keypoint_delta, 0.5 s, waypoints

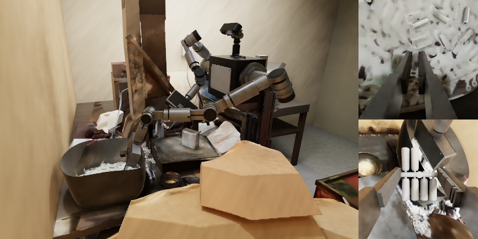R -66 427 1095, -60 59 -55, -78 -58 22, 45. L -265 622 980, -40 91 10, -16 -18 97, 8. Camera 617, 0 34 94, 100 0 0

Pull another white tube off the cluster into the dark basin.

R500500500488491503511509497 L500502498502502491500499506
